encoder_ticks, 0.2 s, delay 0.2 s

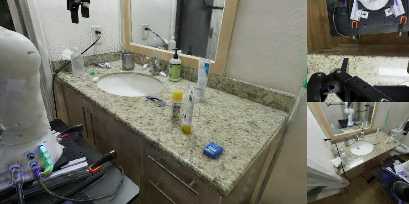R joints 1 -50 12 -141 -3 80 12, 226 30 346, -19 -23 -96, 9 96 -25, 88. Camera -88 -580 388, 66 61 -45, 68 -73 2
2059,1481,2180,447,2018,2954,2189,88

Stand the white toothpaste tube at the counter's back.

2016,1598,2176,541,2014,2999,2306,88
